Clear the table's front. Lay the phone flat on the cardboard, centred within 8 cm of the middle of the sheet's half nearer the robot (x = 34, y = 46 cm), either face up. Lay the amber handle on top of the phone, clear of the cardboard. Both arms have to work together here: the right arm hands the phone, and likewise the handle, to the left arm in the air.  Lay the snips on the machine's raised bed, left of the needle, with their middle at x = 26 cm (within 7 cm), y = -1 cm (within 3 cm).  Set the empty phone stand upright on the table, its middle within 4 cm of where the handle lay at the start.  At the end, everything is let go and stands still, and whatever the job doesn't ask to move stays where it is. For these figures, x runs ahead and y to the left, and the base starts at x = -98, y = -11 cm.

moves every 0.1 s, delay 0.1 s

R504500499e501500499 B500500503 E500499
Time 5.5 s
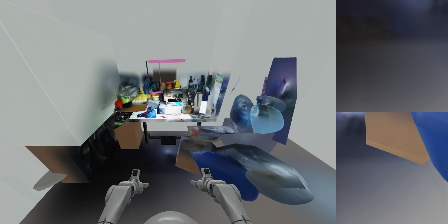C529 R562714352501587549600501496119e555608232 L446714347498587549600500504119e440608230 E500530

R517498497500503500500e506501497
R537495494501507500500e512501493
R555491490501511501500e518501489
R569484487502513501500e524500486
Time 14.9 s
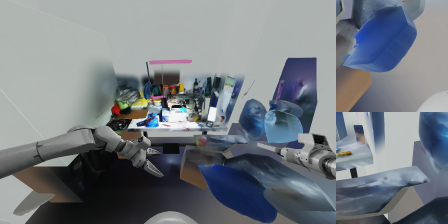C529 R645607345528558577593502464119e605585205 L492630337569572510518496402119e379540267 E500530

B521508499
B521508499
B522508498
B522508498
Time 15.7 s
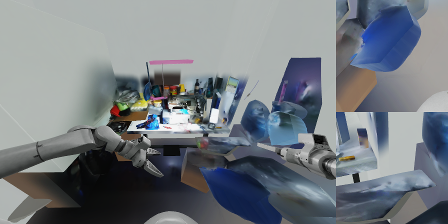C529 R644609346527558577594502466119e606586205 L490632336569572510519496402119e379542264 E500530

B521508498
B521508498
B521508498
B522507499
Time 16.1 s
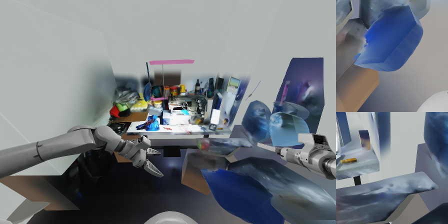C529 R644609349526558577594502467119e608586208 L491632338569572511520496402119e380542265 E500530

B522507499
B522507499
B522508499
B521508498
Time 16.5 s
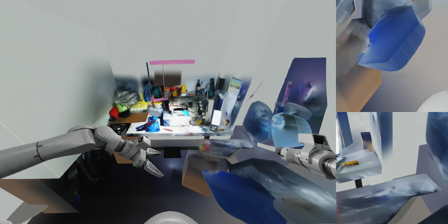C529 R647611349527558577594502466119e609588208 L493634339569572511519496402119e382544267 E500530

B521508498
B521508498
B521508499
B522507499
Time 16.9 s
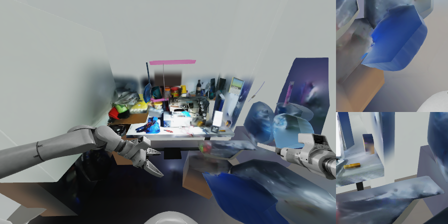C529 R647607344526558577594502466119e610584203 L493630333569572511520496402119e382540261 E500530

B522507499
B522507499
B522508498
B522508498
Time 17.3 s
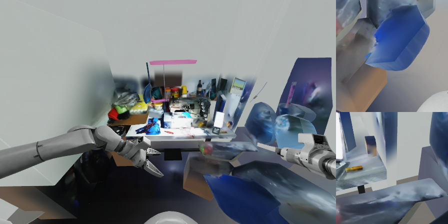C529 R649612348526558577594502466119e611589207 L495635338569572511520496402119e384545265 E500530

B521508498
B521508499
B521507499
B521507498
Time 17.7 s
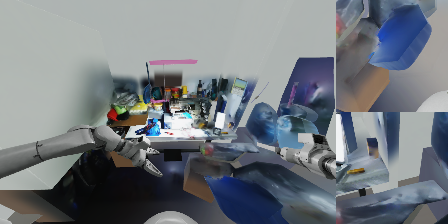C530 R646608345526558577594502466119e609586203 L493631334569572511520496402119e382541261 E500530

B522507498
B522508498
B522508499
B522508499
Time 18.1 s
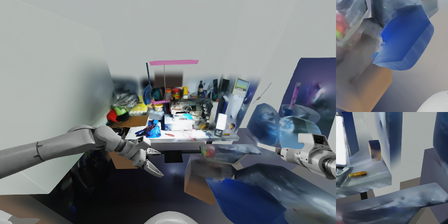C530 R645609346527558577594502465119e606587206 L492632338569572510519496402119e380542266 E500530

B521508499
B521508499
B521507498
B521507498
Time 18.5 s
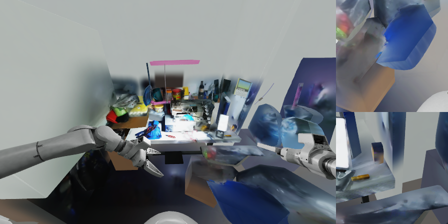C529 R645609349526558577594502467119e609586208 L491632337569572511520496402119e381541264 E500530

B522507498
B522508499
B522508499
B522508499
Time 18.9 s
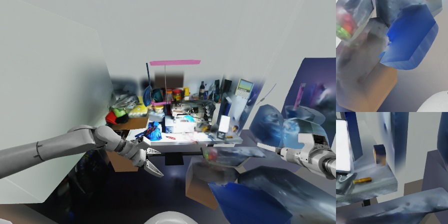C530 R645610348526558577594502466119e608588207 L491633337569572511520496402119e380543264 E500530

B522508499
B521508498
B521508498
B521507498
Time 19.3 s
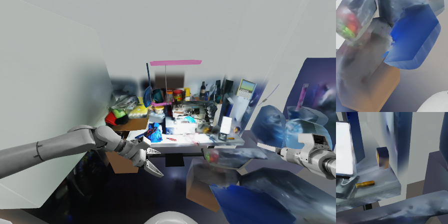C529 R643607349526558577594502466119e606585207 L490630338569572511520496402119e379540265 E500530

B521507499
B522507499
B522508499
B522508499
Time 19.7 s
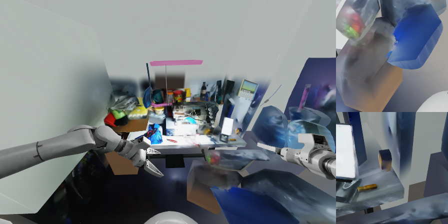C529 R644609348527558577594502466119e607586207 L491632338569572511519496402119e379541265 E500530

B522508498
B521508498
B521507498
B521507498
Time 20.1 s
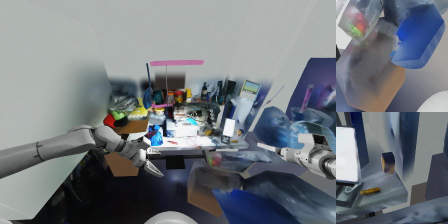C528 R645608345528558577594502465119e606585205 L491631337569572510518496402119e379540267 E500530

B521507499
B522508499
B522508499
B522508499
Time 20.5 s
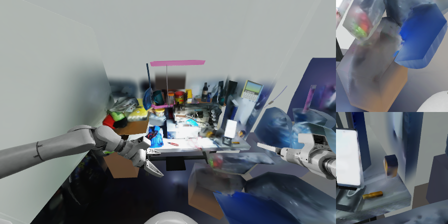C529 R646609349526558577594502466119e609587208 L492632338569572511520496402119e381542265 E500530

B522508498
B521508498
B521508498
B521508499
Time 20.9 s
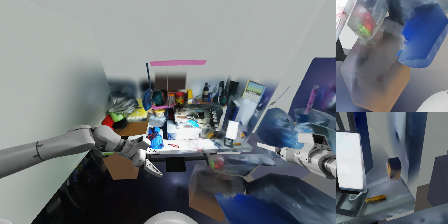C529 R644610347526558577594502466119e607587206 L490633336569572511520496402119e379542263 E500530

B521507499
B522507499
B522507499
B522508498
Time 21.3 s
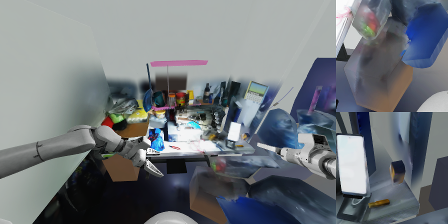C530 R650613344527558577594502465119e611590203 L496636335569572510519496402119e384545263 E500530

B522508498
B521508498
B521508499
B521508499
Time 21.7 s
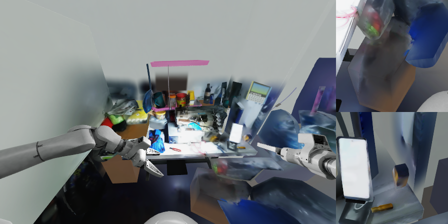C530 R643609348527558577594502466119e606586207 L490632337569572511519496402119e378541265 E500530

B521507499
B522507498
B522507498
B522508499
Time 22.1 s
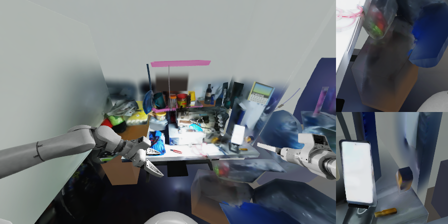C529 R645603350527558577594502466119e607581209 L491626340569572511519496402119e380536268 E500530

B522508499
B521508499
B521508498
B521508498
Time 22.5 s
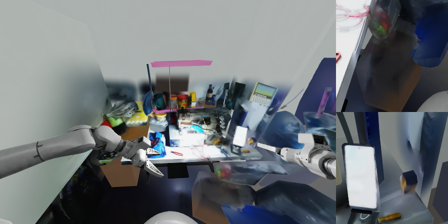C529 R645607350527558577594502466119e608584208 L492630339569572511519496402119e380539267 E500530

B521508498
B522507499
B522507499
B522507499
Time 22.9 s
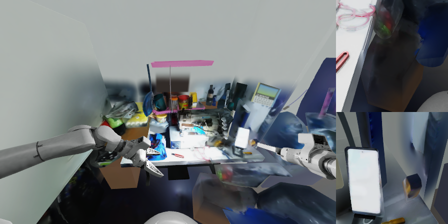C529 R642611353526558577594502467119e606588211 L489634340569572512521496402119e379544267 E500530

B522508498
B521508498
B521508498
B521508499
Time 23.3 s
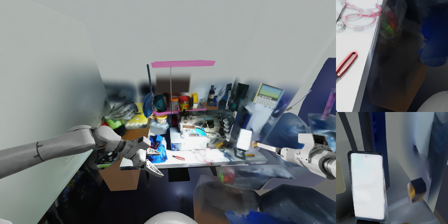C529 R645610347527558577594502466119e607587206 L491633337569572511519496402119e380543264 E500530

B521508499
B522508499
B522507498
B522507498
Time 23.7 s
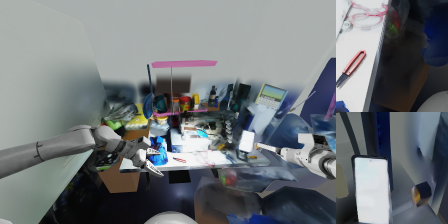C528 R648608345527558577594502466119e610586204 L495631335569572511519496402119e383541262 E500530

B522507499
B521508499
B521508499
B521508498
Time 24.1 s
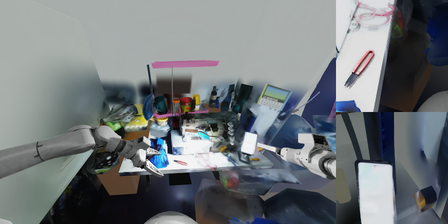C529 R645607347526558577594502467119e609584205 L491630334569572512521496402119e381539261 E500530

B521508498
B522508498
B522508499
B522508499
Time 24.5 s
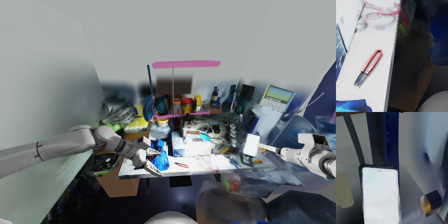C530 R644612345527558577594502466119e607589204 L491635335569572511519496402119e380544263 E500530

B517506499
B512504499
B507503499
hold
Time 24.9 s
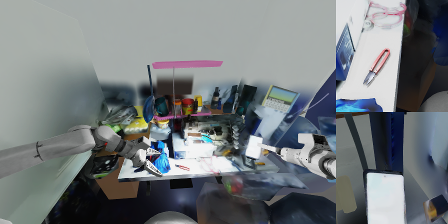C529 R646608347526558577594502467119e610586206 L493631335569572511520496402119e382541262 E500530

hold
hold
hold
R502504508 L509505505500501500480
R504508517501501500500 L517511510500503501480
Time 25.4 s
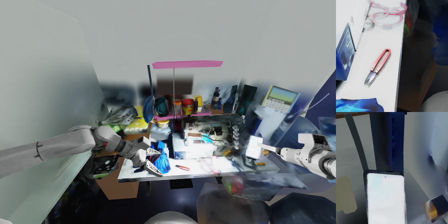C529 R646609347526558577594502467119e610586206 L493632335569572511520496402113e383543263 E500530

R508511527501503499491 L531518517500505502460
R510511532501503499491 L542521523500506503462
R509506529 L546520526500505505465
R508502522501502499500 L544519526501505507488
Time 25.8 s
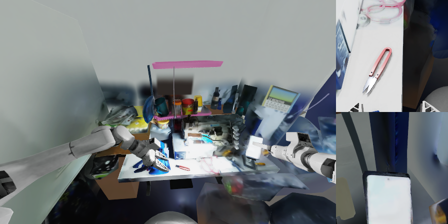C529 R648615357527559576594502465109e612588213 L504642341565576505514495401054e390557275 E500530

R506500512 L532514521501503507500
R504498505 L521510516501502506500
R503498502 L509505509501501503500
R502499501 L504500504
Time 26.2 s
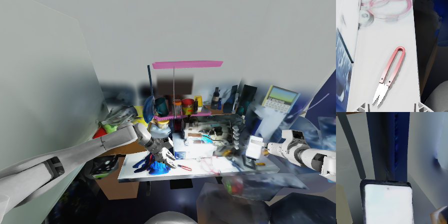C529 R649615360528558576593501464109e613589217 L515648347558581503510497401045e402564289 E500530

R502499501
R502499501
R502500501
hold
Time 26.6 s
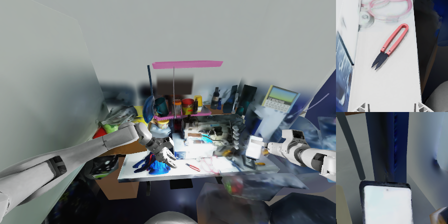C529 R649615361529558576593501464109e613589217 L516648347558581503510497401045e403564290 E500530

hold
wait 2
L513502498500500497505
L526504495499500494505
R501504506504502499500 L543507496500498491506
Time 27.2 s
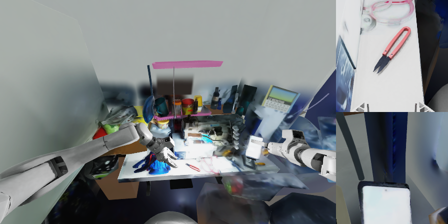C529 R649615361529558576593501464109e612589217 L518649348560580504510497401047e404566290 E500530

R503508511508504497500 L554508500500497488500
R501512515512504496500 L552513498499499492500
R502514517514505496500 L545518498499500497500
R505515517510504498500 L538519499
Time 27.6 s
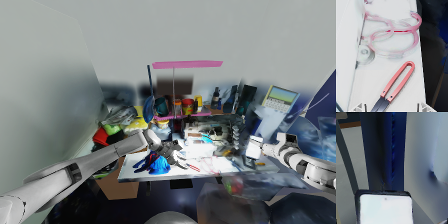C529 R651618366536546581591500459109e606593214 L536653349568573506513497401051e412574291 E500530

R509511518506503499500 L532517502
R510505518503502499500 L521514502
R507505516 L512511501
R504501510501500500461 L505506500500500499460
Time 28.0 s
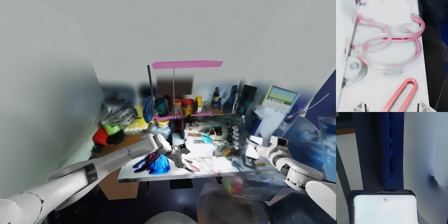C529 R653623373540540583590502456109e602597216 L546660349568573506513496401051e421578294 E500530

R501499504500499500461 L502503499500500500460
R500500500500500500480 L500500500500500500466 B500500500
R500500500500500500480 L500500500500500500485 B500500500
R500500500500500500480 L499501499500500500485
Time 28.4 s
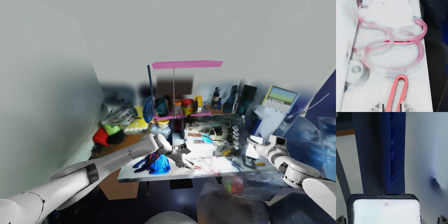C529 R654624374539539583590502456091e602597218 L547659350568573507513497401016e422579294 E500530

L500501499500500500485
hold
L500501499500500500515
L500501499500500500515
L500501499500500500514
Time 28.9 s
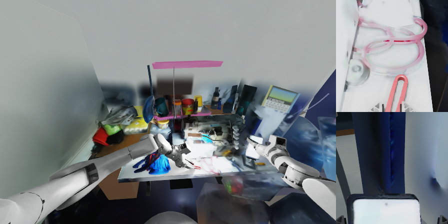C529 R654624374540539583590502456091e602597218 L547659350568573507513497401021e422579294 E500530

hold
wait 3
L500502499
L500504499
L500503499500500500471
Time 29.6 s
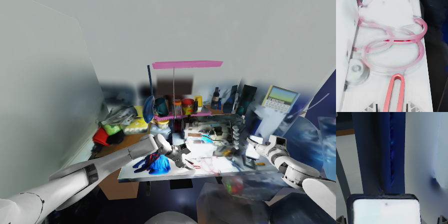C529 R654624374540539583590502456091e602597218 L547660350569573507513497401028e421579294 E500530

L500502500500500500471
L500501500500500500486
L500501500500500500486
L500501500500500500486
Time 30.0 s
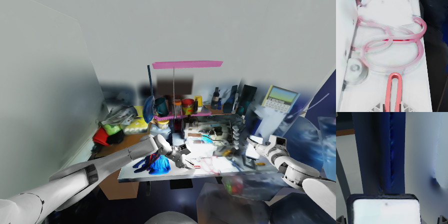C529 R654624374540539583590502456091e602597218 L547660350569572507513497401014e421579294 E500530

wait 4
R500490499 L493491499
R499480498 L487481497
R488481486500495505490 L477464499496500498490
R477489474500490510490 L469454499493500497490
R466501465499484516490 L462450512494497498490
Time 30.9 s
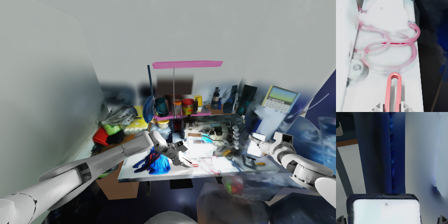C529 R652616371535539585591506460091e604595215 L540651349570572504513494401014e415575293 E500530

R459509463499480519490 L461450517495496498490
R453508463499480520490 L461456529496493499490
R450507464499480521490 L462462539498491501490
R443501469500480521490 L467475550501487502490
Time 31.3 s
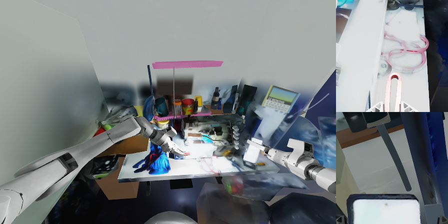C529 R634615358499543590594531486091e606587202 L525634358571571505520487403014e407567292 E500530

R440496473500480520490 L472485557503485503490
R437488480501480519490 L491497558504484502490
R437484485501481518490 L508500559505484501490
R436479489501481517490 L519506542504490500490
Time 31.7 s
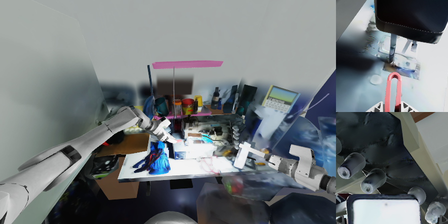C529 R609611349463536586583555512091e609583199 L516630381565573523541493409014e409564295 E500530

R435477491502480516490 L523509528503495500490
R436472494503480515490 L518511514
R437469494503480515490 L512509506
R439465493503480513490 L505504503
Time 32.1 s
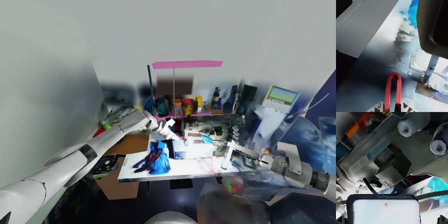C529 R583602344434523572562570534091e613582205 L522635391562572531548496412014e417568299 E500530

R440463492503480512490 L502500501
R441461490503479512490 L501499500500500499519
R443459488503478511490 L501499500500500499519
R450459488503480509490 L501499500500500500516
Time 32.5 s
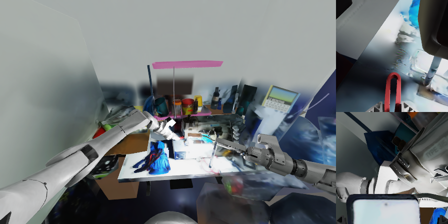C529 R558588339414508550537578551090e619582216 L523636391562572531548496412022e418568300 E500530

R455460488503481507490
R466469491502486506490 L493490496
R477476494502490504490 L485482492
R489487496501495502490 L477473480497501497511
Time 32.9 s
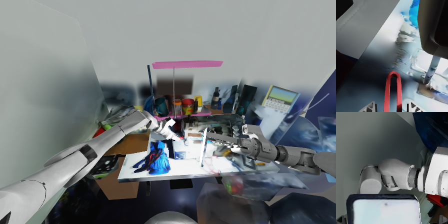C529 R542576334405499530517578559090e622581229 L521633391562572531548497412030e416568299 E500530

R497492499 L473471467493502494511
R500495499 L485470456487504488534
R500496499 L501472447481506483529
R500496499 L510469445480507481540
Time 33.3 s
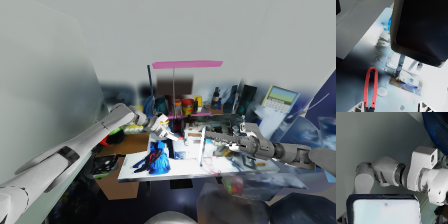C529 R540575334404498527515578561090e623581231 L515621378572566520542480412059e406565292 E500530

R500496499 L511466447480506481529e488497489
R500497499 L511463447480506480536e489498489
R500498500 L508460450481506480523
L510459450481507480513
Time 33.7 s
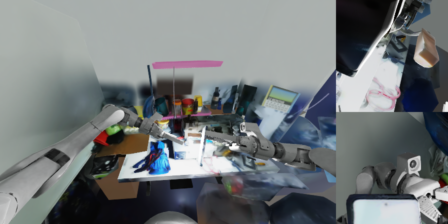C529 R540574334404497527515578560090e623581231 L519606356589545496524446419107e401564288 E500530

L512458449481508480500
L513459454484508481500
L513461458486508482500e499504495
L510470468489506487500e498500498
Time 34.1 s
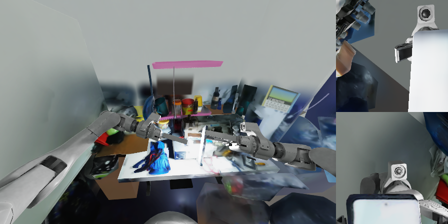C529 R540574334404497527515578560090e623581231 L524590337596517478498425433114e401568284 E500530

L504479481493504491500
L502488490497502495500
L502495496
L501497498
